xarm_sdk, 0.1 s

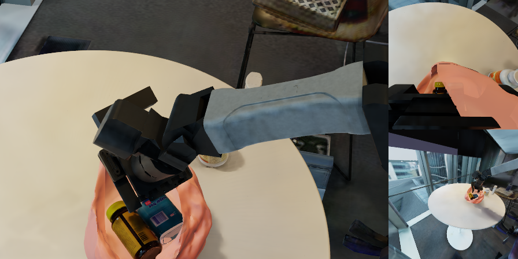R 512 52 79, 49 -32 -81, -52 -85 1, 60. Camera 240 508 818, 26 -62 -74, -92 -39 0
arm.set_servo_cartesian([511.9, 52.4, 78.9, 179.0, -35.8, -30.9])
arm.set_gripper_position(688)

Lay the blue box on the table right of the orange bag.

arm.set_servo_cartesian([505.6, 44.8, 44.2, 175.8, -33.8, -28.8])
arm.set_gripper_position(723)
